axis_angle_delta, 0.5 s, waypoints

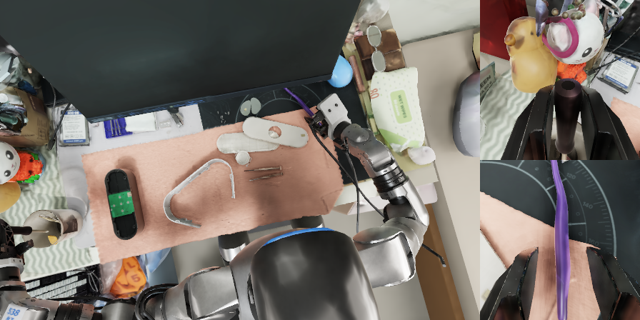R 297 -181 18, 64 32 -70, 45 -89 0, 38. L 182 529 209, 81 36 -45, 42 -91 1, 18. Camera 165 55 750, 8 -2 -100, -22 -98 0

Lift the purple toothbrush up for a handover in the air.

right position: -0.2 0.0 -1.2; rotation: 0.58 -0.18 -0.79 0.5; gripper: 0.0
left position: 0.3 -0.3 -7.7; rotation: 0.47 0.10 -0.88 0.5; gripper: 0.0
